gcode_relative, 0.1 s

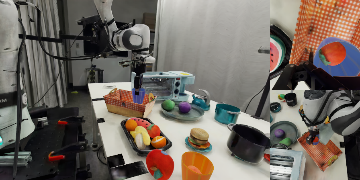R 510 188 131, -1 -1 -100, 53 85 -1, 77. Camera 216 -486 349, 36 89 -27, 93 -36 5

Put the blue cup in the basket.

G91 G1 X0.2 Y-0.4 Z-9.7 A0.0 B0.0 C0.0 S36.7
